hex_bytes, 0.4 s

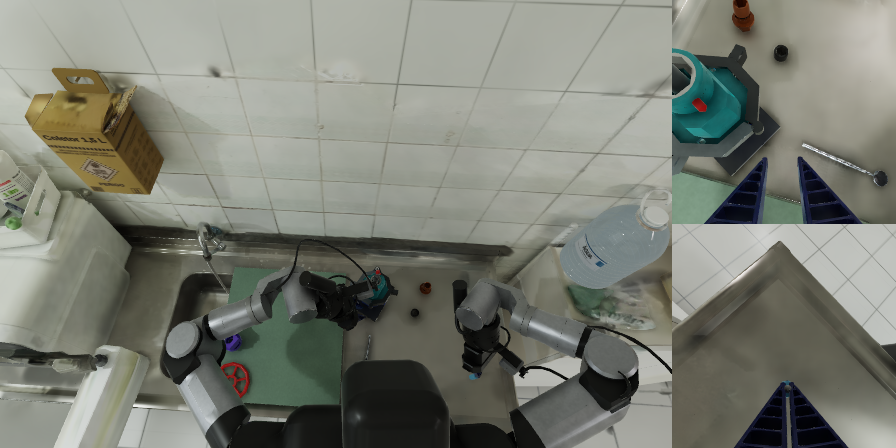R 382 1093 122, 24 83 -50, -72 -20 -67, 6. L 59 1038 282, 61 79 7, 23 -10 -97, 27. Camera 1170, -1 88 48, 100 1 0

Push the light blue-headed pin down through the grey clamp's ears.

7878507BA7D57A3760FFF7A68E887A79685581ABAA
